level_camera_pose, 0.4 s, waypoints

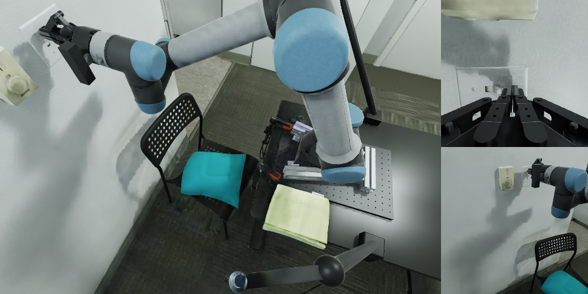R -415 332 531, -93 -1 37, 1 -100 0, 1. Camera 849, 0 85 53, 100 0 0
R396583383407499537501400500001

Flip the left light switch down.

R394584384407500537500400500000
